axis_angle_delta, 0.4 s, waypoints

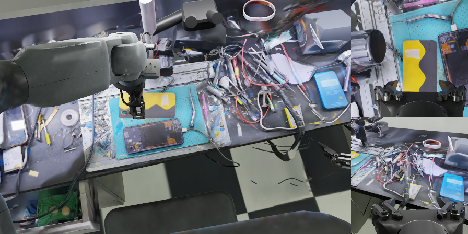R 294 -451 85, 75 31 -59, 38 -93 -1, 89. L 493 18 24, 4 -10 -99, -99 16 -5, 89. Camera 114 -9 958, 32 -6 -94, -17 -98 0

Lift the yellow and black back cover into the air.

left position: -0.3 0.0 -1.4; rotation: 0.30 0.89 -0.35 0.5
